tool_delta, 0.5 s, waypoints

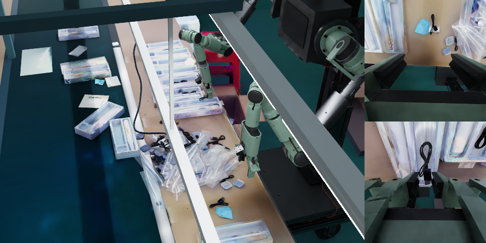R 139 1288 1928, 22 97 5, -20 0 98, 24. L 237 1163 1239, -2 100 1, -28 -1 96, 75. Base. Head -15 54. Camera 1363, 0 61 80, 100 0 0

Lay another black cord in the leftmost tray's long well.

R506499521501500501476 L500500500500500500500
